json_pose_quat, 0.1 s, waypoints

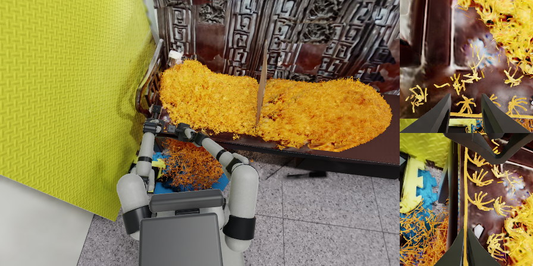R 549 85 15, 41 63 -66, 91 -23 35, 4. L 596 177 45, 58 -9 -81, -24 -97 -6, 32. Camera -135 -32 1227, 48 -2 -88, -7 -100 -2
{"right": {"position": [0.549, 0.085, 0.015], "rotation": [0.104, -0.675, -0.612, -0.398], "gripper": 0.004}, "left": {"position": [0.596, 0.177, 0.045], "rotation": [0.007, 0.943, -0.125, 0.307], "gripper": 0.032}}

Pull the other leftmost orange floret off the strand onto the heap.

{"right": {"position": [0.549, 0.084, 0.015], "rotation": [0.101, -0.679, -0.606, -0.400], "gripper": 0.000}, "left": {"position": [0.596, 0.178, 0.038], "rotation": [0.011, 0.946, -0.122, 0.300], "gripper": 0.033}}
